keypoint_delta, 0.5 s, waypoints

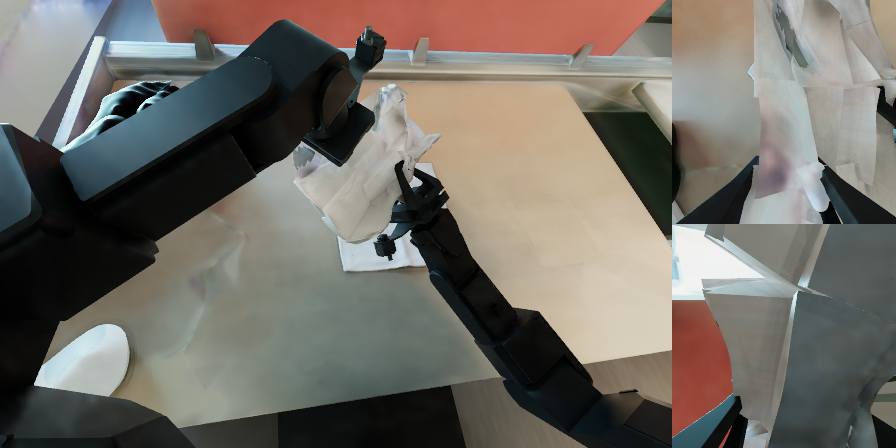R 126 375 299, -66 -54 52, 36 -83 -42, 53. L 34 320 294, 27 89 36, 80 1 -61, 39. Camera 648, 9 88 46, 99 -10 0

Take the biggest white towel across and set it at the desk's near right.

R493499497513472486484537521 L508497493525502474482502517
